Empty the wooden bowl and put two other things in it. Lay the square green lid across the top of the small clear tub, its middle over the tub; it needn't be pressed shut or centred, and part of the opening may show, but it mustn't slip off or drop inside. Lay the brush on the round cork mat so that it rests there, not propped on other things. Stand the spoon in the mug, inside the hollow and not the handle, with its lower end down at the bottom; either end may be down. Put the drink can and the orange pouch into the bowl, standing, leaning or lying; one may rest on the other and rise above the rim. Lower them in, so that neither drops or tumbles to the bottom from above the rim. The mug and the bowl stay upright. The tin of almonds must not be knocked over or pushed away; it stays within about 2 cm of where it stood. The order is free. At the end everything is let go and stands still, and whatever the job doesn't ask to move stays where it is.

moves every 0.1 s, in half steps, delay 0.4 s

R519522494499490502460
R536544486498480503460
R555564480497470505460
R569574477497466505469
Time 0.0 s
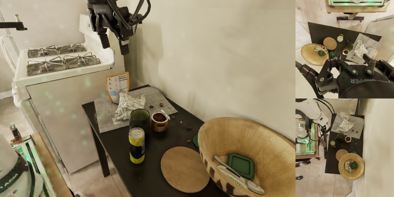C532 R480529352512599509430502572088e375468275

R574576478497464505478
R574572480497464505488
R576566482497462505500
R578562481495462504500
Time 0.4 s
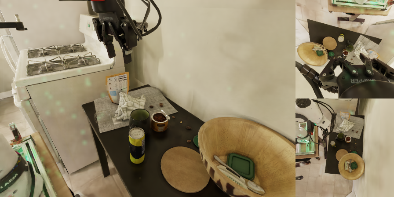C532 R484534349509599509424501565061e378467276

R583554482495462504500
R588550481495462504500
R594546480495462504500
R597546479495464504500
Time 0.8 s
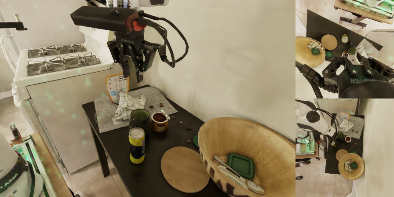C532 R493546345503599510414498551044e387463279

R600544479495464504500
R601542480495464504500
R602540482497464505500
R603538484497464505500
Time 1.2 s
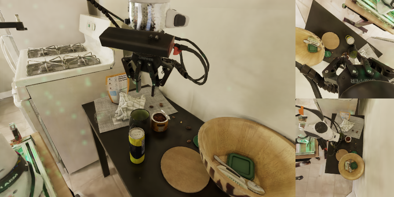C532 R503555341499600508406496535044e398460285

R606536483497464505500
R610536481497464505500
R586524488498474503500
R584524487498476503500
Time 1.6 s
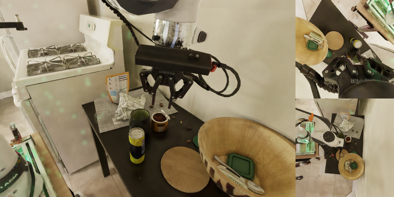C532 R514562336495600505402494518044e410459294

R583524484498476503500
R592526478498474506500
R574518480498480503500
R576524477497478505500
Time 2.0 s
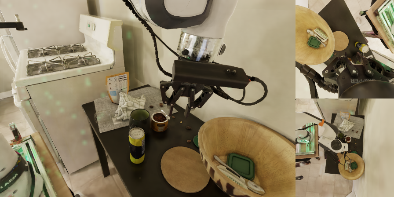C532 R526568332492600502400492503044e422460305

R581528478497474508500
R587532475497472508500
R573524482498478506500
R575530483498476506500
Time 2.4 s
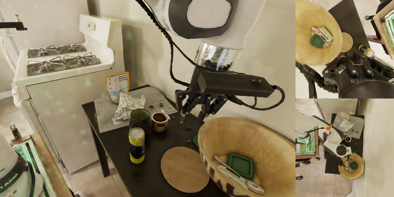C532 R537573330491600500401491492044e431464314

R577534487499470509500
R581536485499468509500
R585546483499464509500
R587554482498460511500
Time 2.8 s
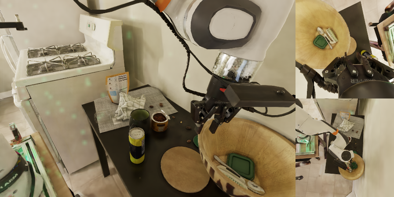C532 R546578325489599497403488481044e441469320

R574546488499466509500
R573550489499466509500
R572552491500464510500
R569552491502466508500
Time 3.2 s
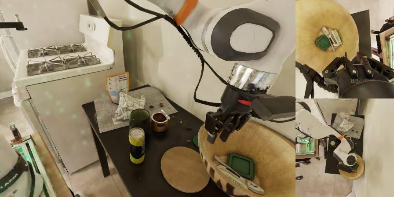C532 R555584321486599493407484466044e451477324

R552536495501476506500
R544534496501480506500
R534528499502484504500
R532524500502486504500
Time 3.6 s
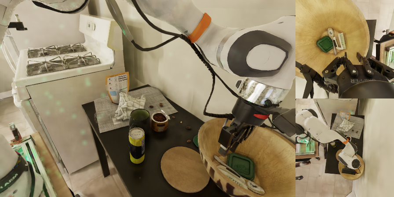C532 R564593318484598488415480451044e461486326

R530522499502488504500
R526518498502488504500
R523514499502490504500
R522512500502490504500
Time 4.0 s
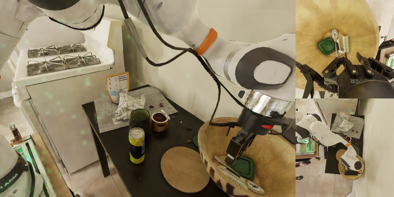C532 R569599317483597485421478443044e467494326

R520510499503492502500
R519510501502492501500
R517508500502492501500
R516504501502494501500
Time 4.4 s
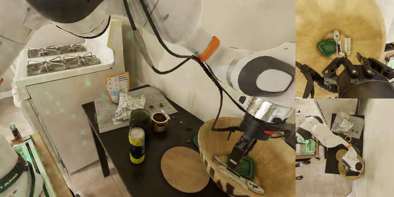C532 R571603316483597484424477440044e469498326

R515498503
R513496502
R512494503
R511492502
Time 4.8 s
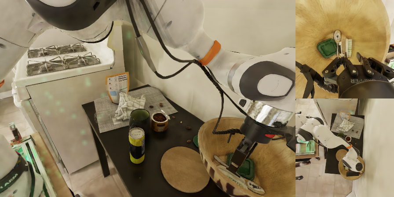C532 R572606315482597484425476438044e471500326

R511492502
R506494502
R504496501
hold
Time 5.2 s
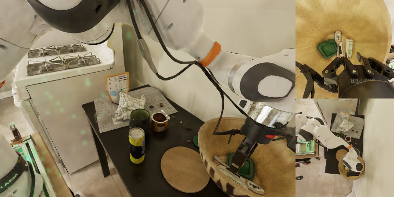C532 R573606316483597484426476437044e471501326

hold
hold
hold
hold
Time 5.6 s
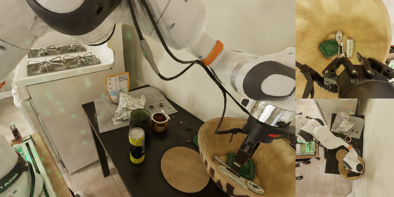C532 R574605316483597485426477436044e472501325

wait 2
R496524495
R496544492
R495558489
R497550491
R498546492
R499538494
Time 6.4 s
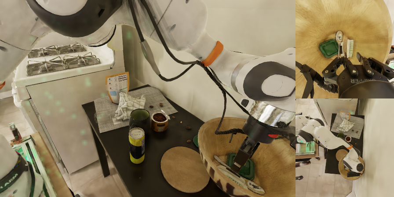C532 R574606316482597484427476436044e472502325

R498534496
R498532496
R495528497
R495526497
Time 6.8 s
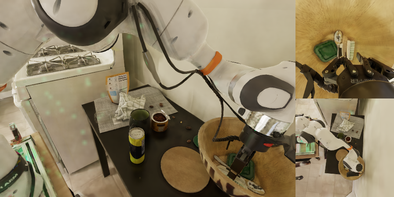C532 R573613314480597483427474437044e474505325

R495526497
R495526497
R497522498
R496516499
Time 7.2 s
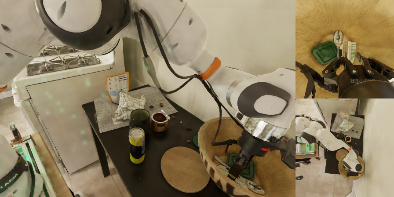C532 R573617314480597483427474437044e475507325

R497510501
R497508501
R499506502
R497506501
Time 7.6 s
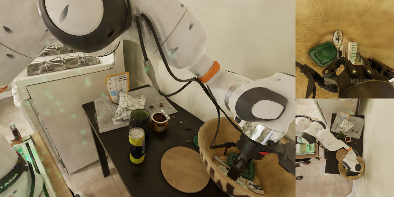C532 R572620313480597483427474437044e475507325

R496504502
R494500501
R495496504
R495492504
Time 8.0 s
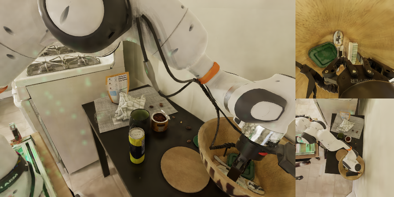C532 R573621313481597483427475436044e475507325

R497490505
R497492505
R498496503
hold
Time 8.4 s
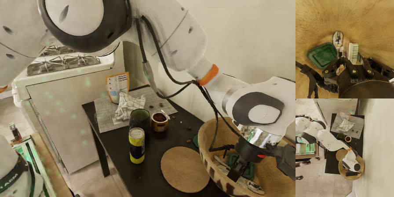C532 R573622312482597483427476436044e475507325

hold
R500504500
hold
hold
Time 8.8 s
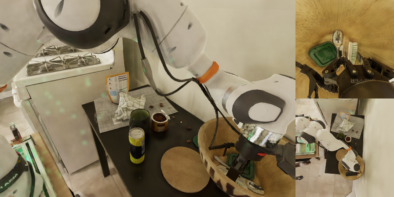C532 R572621313483597484427477436044e474506325

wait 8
R504502498500502500460
R504502498500502500460
R504502498500502500460
R502502497500502500469
R502502497500502500475
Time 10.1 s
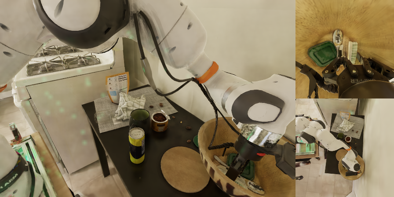C532 R572621313482597485427477436043e474506325

R502502497500502500475
R502502497499502502475
R502502497
R502502497
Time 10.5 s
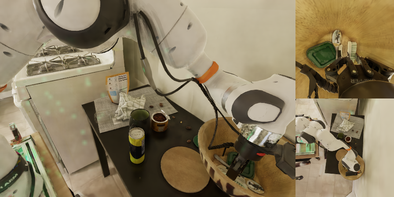C532 R572621314482597485426477436025e474506325

R502502497
R502502497
R502502497
R502502497
R502502497
R502502497
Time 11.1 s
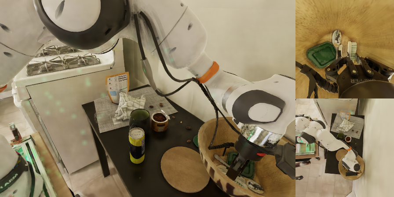C532 R572621314482597485426476437025e474506325

R502502497
R502500497
R501500496
R501500496
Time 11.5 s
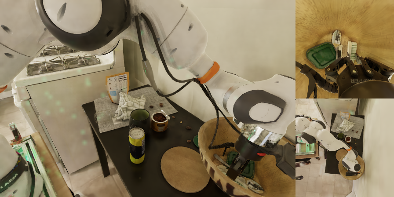C532 R572621314481597485426476437025e475507325

R507474500
R511446505
R512410508499498497490
R507380512502496497490
R497350512504494498490
R486330510504492498490
R465324512507490497490
R445326516508488496490
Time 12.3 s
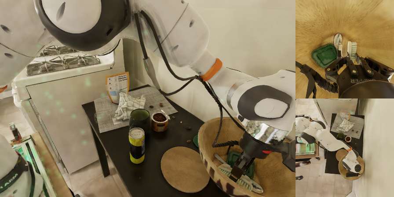C532 R575616313483597485425477437025e474506324

R418360521507488497490
R391396527507488500490
R373424534507488500490
R391454527504490501490
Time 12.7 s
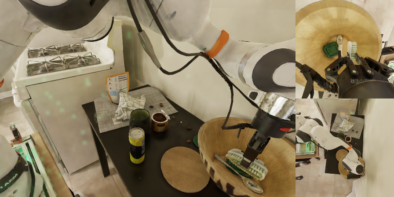C532 R578595314487598487425481436025e470497322

R389470528504490498490
R384478527504490498490
R374480532503492495490
R391482527502492497490
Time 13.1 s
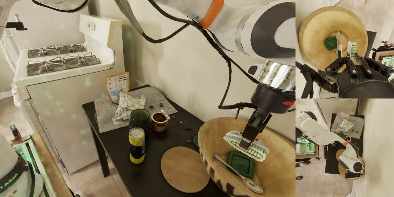C532 R570579317489599489427485434025e461485321

R386484531503492495490
R381488532503494495490
R373492534505494493490
R390494529505494493490
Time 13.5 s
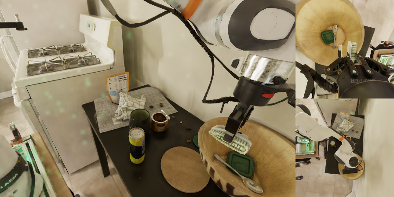C532 R559577320489599490429485432025e452476320

R389500531505492493490
R385510533506490492490
R377518537506490492490
R395514532505492493490
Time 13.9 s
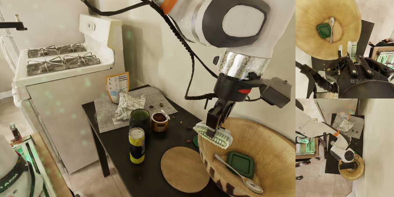C532 R548577324490599491429487431025e442469317

R404528531506490492490
R413546528507490490490
R414564526507488490490
R432578521506488492490
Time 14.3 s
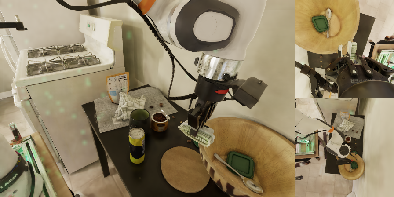C532 R537579327492599493430489430025e435465314

R449584518506488492490
R468588515507488493490
R477566516506488495490
R485572514508488496490
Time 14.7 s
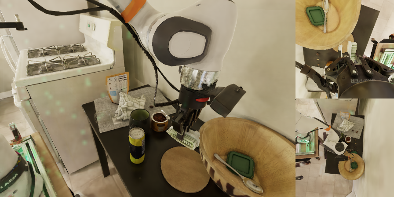C532 R530587329495600495431493428025e431463312

R494576513508488496490
R498582511508488496490
R494570508505490496490
R493562510504490498490
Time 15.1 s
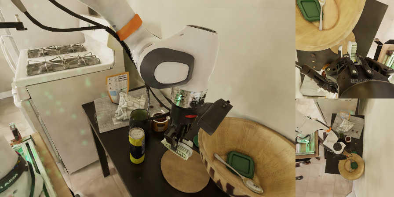C532 R528599329497600496432495427025e434465314

R495550514504490498490
R498542518505490496490
R500534517505492496490
R499528516504492498490
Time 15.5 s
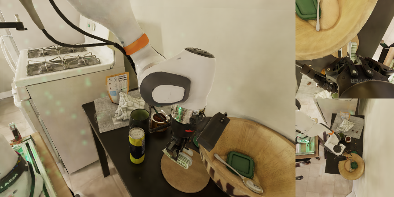C532 R529610328499600498433498426025e440468318

R498522518504492498490
R498516518504490498490
R496514519504490498490
R495514518504492498490
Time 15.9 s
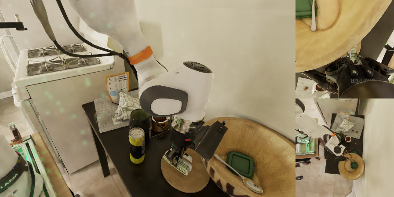C532 R530617327499600498433498426025e445472321

R495514518504492498490
R494510520504492498490
R492504519504492498490
R491498520504492498490
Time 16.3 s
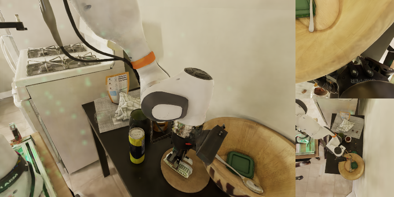C532 R531621327500600498434499425025e448474322

R489498519504492498490
R489498519504492498490
R489498519504492498490
R487498515503494499490
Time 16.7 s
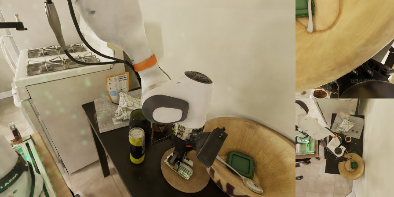C532 R532623327500600499434499425025e449475322

R486496510
R487496505
R485496504
R486496503
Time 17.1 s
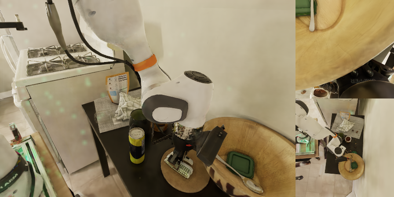C532 R532623328500600499435500424025e449475322

R486496503
R487496501
R491496499
R494496498
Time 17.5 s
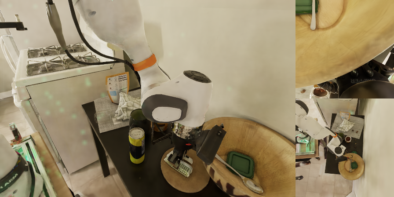C532 R532623329501600500436500423025e449475322

R499496497
R502498497
R504498498
R506498499
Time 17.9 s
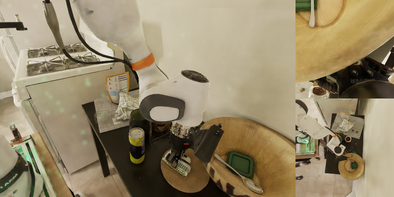C532 R530623330500600500436500423025e449474322

R506498499
R506498499
R506498499
R504498501
R504498501
R504498501
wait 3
R503500499500500500515
R503500499500500500515
R501502498500500500515
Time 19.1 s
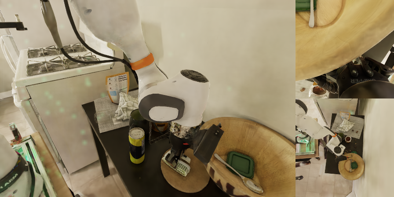C532 R530622329500600500436500423025e448474321

R500502500500500500508
hold
hold
hold
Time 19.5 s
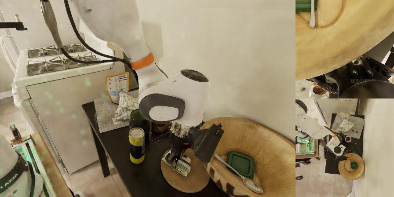C532 R530622330501600500436501423036e448474321

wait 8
R500476500
R500448500
R498414499
R497386498498502499500
R494358498497506498500
R490344500494510498500
